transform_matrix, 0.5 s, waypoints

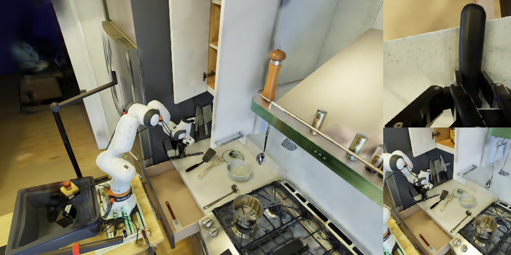R 502 261 14, -16 2 -99, 20 98 -1, 28. Camera -19 -980 1290, 36 72 -59, 89 -45 0
matrix: -0.966 0.205 -0.160 0.502 0.204 0.979 0.024 0.261 0.162 -0.010 -0.987 0.014; gripper: 0.028

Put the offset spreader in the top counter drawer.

matrix: -0.960 0.222 -0.169 0.485 0.186 0.961 0.204 0.264 0.208 0.165 -0.964 0.102; gripper: 0.000
